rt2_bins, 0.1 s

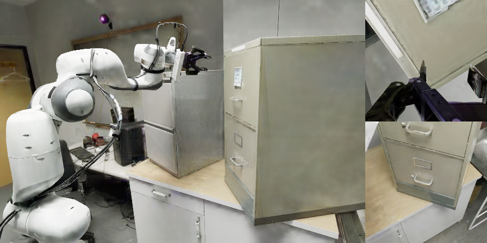R 727 -143 706, 73 -67 -17, 24 48 -84, 60. Camera -170 -598 659, 80 55 -23, 56 -83 -5

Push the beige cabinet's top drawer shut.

1 128 128 128 128 128 128 80
